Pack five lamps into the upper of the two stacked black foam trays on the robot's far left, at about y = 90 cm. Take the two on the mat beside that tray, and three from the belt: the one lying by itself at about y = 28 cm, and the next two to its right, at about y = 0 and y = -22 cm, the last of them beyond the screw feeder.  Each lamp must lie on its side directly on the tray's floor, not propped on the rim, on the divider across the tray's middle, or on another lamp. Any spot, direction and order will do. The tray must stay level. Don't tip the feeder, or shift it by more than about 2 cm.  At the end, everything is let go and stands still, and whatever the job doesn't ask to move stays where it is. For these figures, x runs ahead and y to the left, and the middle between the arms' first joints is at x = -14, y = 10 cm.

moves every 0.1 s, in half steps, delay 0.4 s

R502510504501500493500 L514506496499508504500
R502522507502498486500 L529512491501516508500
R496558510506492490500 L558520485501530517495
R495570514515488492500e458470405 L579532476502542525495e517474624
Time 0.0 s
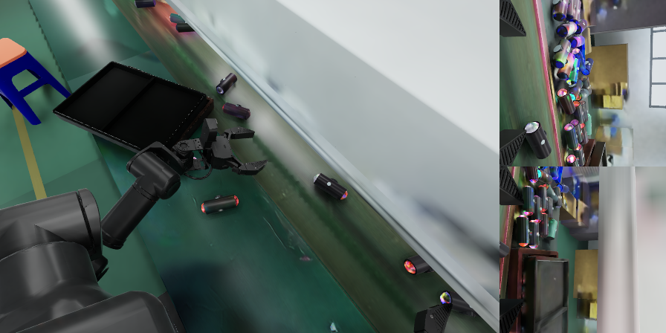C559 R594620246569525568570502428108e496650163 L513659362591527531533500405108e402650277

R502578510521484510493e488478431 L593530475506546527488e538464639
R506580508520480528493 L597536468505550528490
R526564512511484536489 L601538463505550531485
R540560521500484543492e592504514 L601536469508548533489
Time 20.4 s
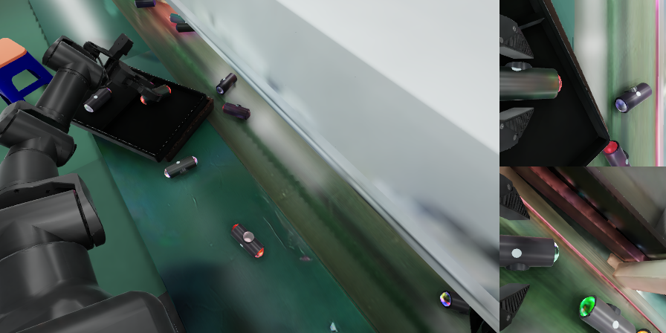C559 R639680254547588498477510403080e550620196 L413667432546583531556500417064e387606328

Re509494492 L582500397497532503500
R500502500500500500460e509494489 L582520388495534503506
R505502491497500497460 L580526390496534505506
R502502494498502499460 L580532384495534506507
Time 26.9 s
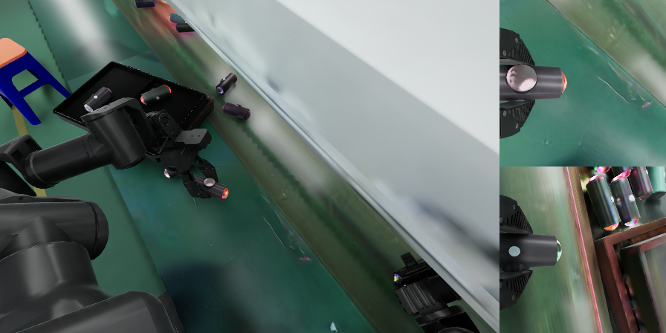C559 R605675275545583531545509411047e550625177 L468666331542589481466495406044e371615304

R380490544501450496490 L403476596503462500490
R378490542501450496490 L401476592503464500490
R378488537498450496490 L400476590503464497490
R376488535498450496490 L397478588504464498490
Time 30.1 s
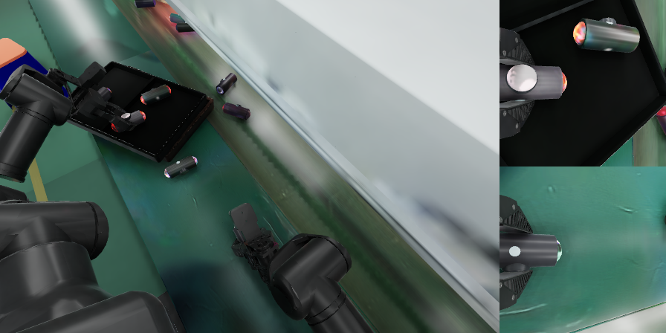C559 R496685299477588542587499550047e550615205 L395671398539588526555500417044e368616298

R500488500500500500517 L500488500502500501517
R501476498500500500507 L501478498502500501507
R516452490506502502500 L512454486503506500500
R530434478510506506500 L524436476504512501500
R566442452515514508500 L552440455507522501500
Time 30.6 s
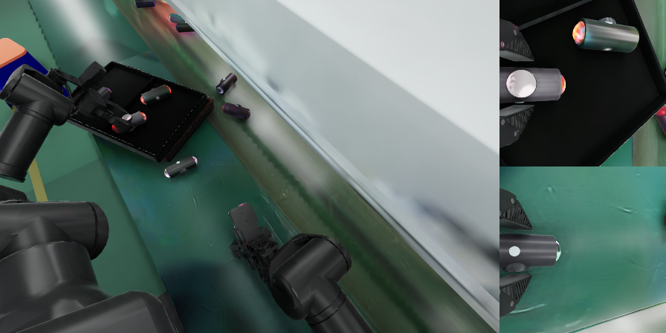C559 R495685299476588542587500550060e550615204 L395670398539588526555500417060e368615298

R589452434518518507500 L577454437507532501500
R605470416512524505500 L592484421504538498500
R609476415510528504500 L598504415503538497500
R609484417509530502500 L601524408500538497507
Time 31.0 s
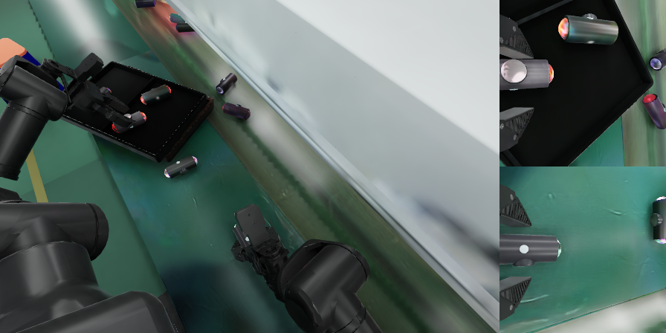C559 R500674295475585547588500547064e554613197 L400660394541588526549503413064e366614296

R602490419506530502500 L603530407497540497507
R571496440503522503500 L600534404494540498508
R545502460502514501500e485490439 L597534404494540498505
R517502480502506501500e489502470 L595534403494542498506
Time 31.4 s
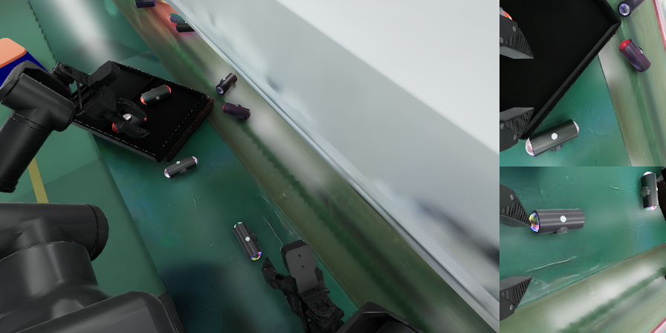C559 R523667278483578560596499528064e560609166 L422658377549586516521506402065e364615290

R505502491 L595534403496542499505
L594534401494542500506
L594532399494542500505
L592530400496542502505
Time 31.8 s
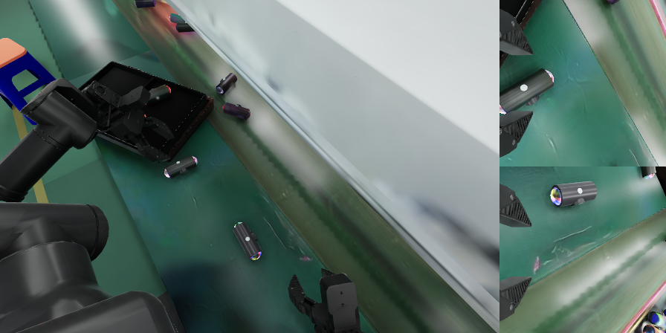C559 R535666270490576564599499517064e559605150 L442664358553585498492502400073e365617289

L591530399497544500500
L589528398499544502500
L586526395499544502500
L585522396502548501500
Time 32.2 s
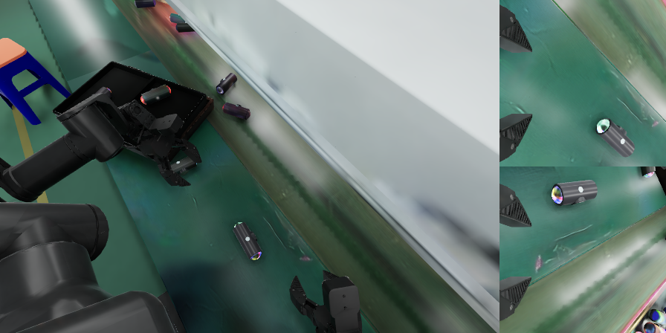C559 R534666270490576564599499517064e558605149 L462670338549585480463499407080e368617296

L584522398503548500500
L576516407503544500500
L568512416504540501500
L547508446504526501500
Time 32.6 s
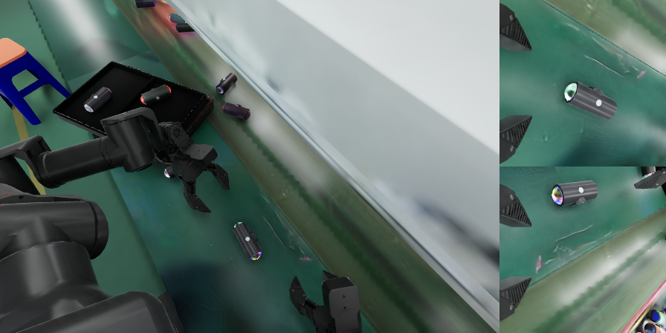C559 R534666270490576564599499517064e558605149 L478675320541585467438499421081e375616309

L532504467503516500500
L515504486501508498500
L507502495
hold
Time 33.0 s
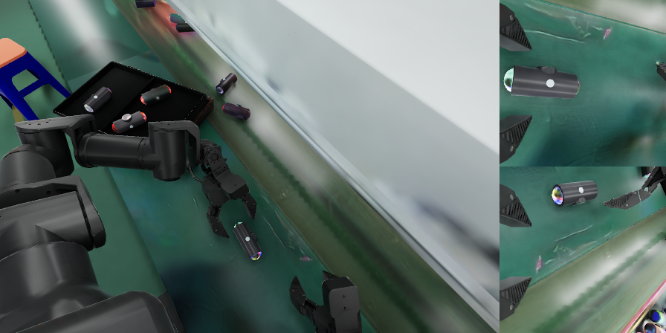C559 R534666270490576564599499517064e558605149 L494678301530586459417502444081e390614326

hold
hold
L503512497500502503500
L504522493502504504500
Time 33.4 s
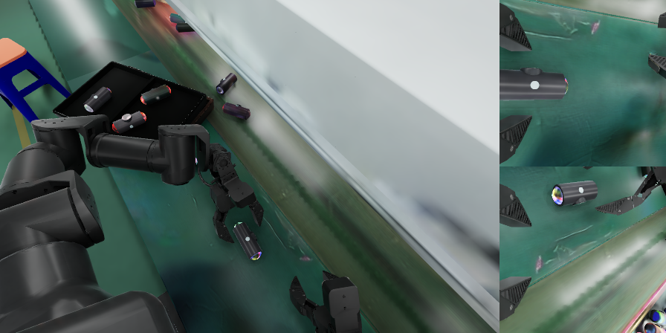C559 R534666270490576564599499517064e558605149 L496678299528586458415502447081e395615328

L506532487
L509538484500504503500
L506530484
L505520488
L504510495500500500460
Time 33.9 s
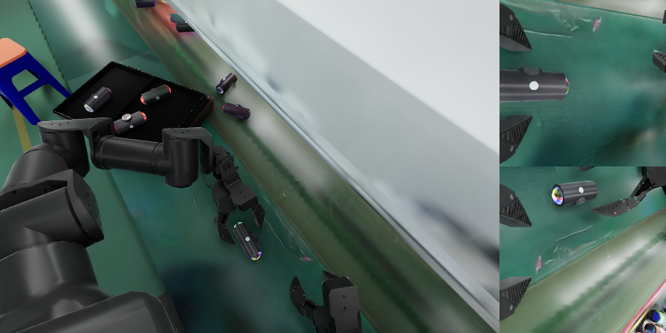C559 R534666270490576564599499517064e558605149 L497682298526587459414502449081e396617327

L501504498500500500460
L500500500500500500460
L500500500500500500460
L500500500500500500464
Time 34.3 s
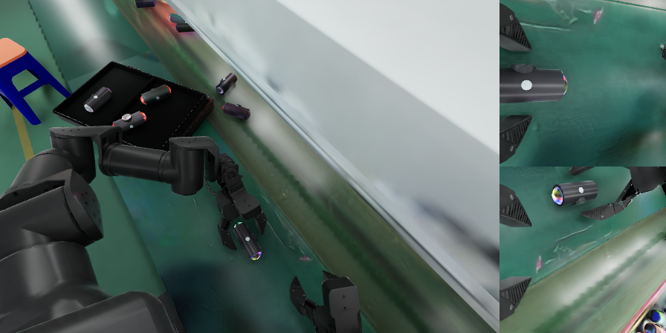C559 R534666270490576564599499517064e558605149 L498686296525587458413501450078e398621326

L500500500500500500464
L500500500500500500464
hold
hold
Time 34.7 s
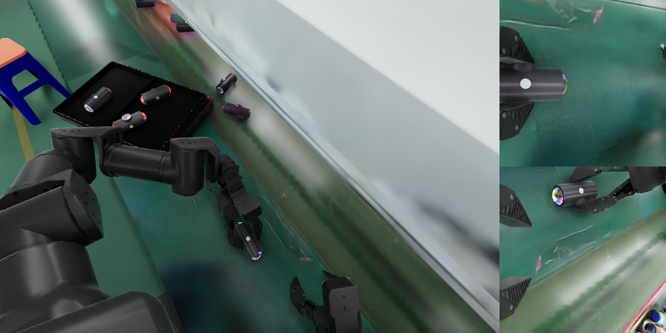C559 R534666270490576564599499517064e558605149 L498687296525587458413501450047e399621326

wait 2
L500490503
L499478504500498500490
L490458526499490502490
L482444545499484504490
L471444581500472503490
L464446602499464504490
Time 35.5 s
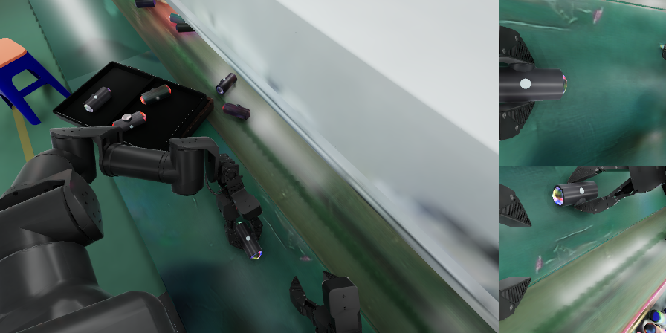C559 R534666270490576564599499517064e558605149 L498685296525587458414501449047e397619326

L457460619500460506490
L454468622500458503490
L450474624499456502490
L449476623497456500490
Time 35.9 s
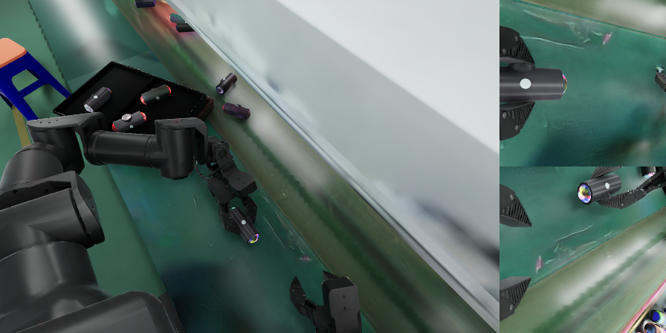C559 R534666270490576564599499517064e558605149 L494675307529587460422498437047e392614327

L444478621498456499490
L441478619498456499490
L440478617500456497490
L437478618501456496490
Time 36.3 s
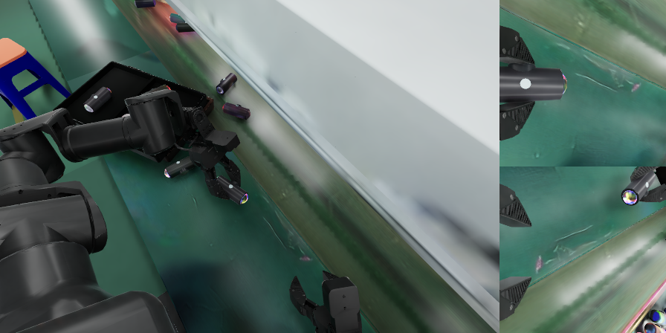C559 R534666270490576564599499517064e558605149 L484669331538587470444496417047e383612321

L435478614501458496490
L434478615501456496490
L434476612501456496490
L434472612502458494490
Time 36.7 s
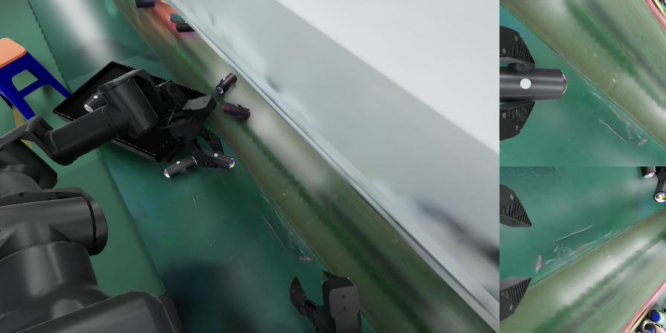C559 R534666270490576564599499517064e558605149 L473665356547587483472496404047e379614316

L433468614504458495490
L431468612504456495490
L434474612504458498490
L434480612504458501490
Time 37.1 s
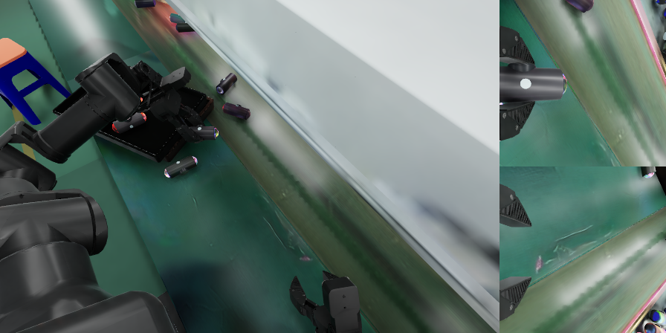C559 R534666270490576564599499517064e558605149 L457660382552585500506497400047e378615314

L442504603502462504490
L447524594500464506490
L462546568498474506490
L478552547495482506490
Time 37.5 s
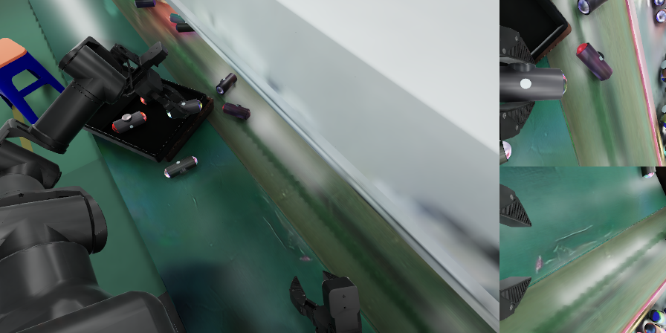C559 R534666270490576564599499517064e558605149 L445657402551585517533499406047e380614317

L492548525496490505490
L499538510
L504526501
L503518500
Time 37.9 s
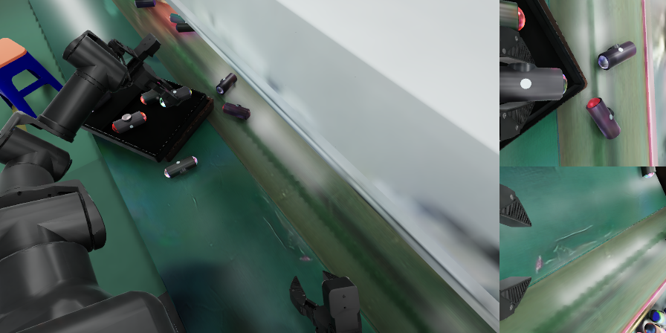C559 R534666270490576564599499517064e558605149 L434663419542587527553501415047e385612323

L504506501
hold
hold
L503496500
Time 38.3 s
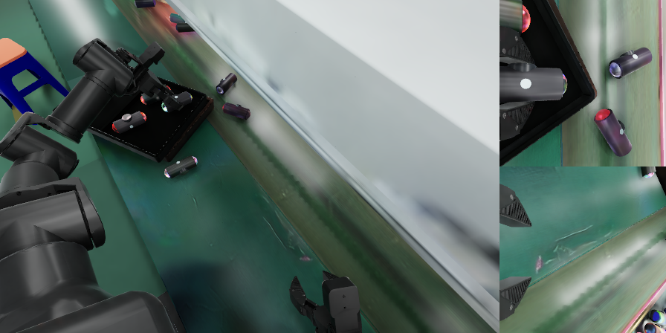C559 R534666270490576564599499517064e558605149 L433670421539588528556501417047e387613324

L503496500
L502498501500500500519
L502498501500500500519
L500488500500500500516
L498480499500500500508
